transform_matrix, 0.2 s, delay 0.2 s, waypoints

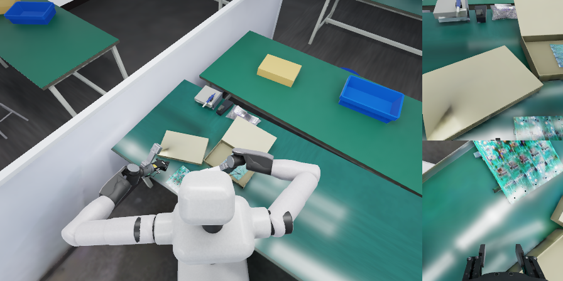R 329 -34 70, 6 36 -93, 96 23 15, 46. L 432 234 84, 53 -52 -67, -69 -73 1, 0. Camera -154 14 1256, 53 -3 -85, -5 -100 0
right matrix: -0.265 0.962 0.058 0.329 0.903 0.227 0.364 -0.034 0.337 0.149 -0.930 0.070; gripper: 0.046
left matrix: 0.492 -0.688 0.534 0.432 -0.454 -0.726 -0.517 0.234 0.743 0.012 -0.669 0.084; gripper: 0.000

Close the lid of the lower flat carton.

right matrix: -0.187 0.979 0.082 0.336 0.902 0.138 0.410 -0.054 0.390 0.150 -0.908 0.071; gripper: 0.045
left matrix: 0.502 -0.675 0.541 0.438 -0.433 -0.737 -0.519 0.238 0.749 0.027 -0.662 0.085
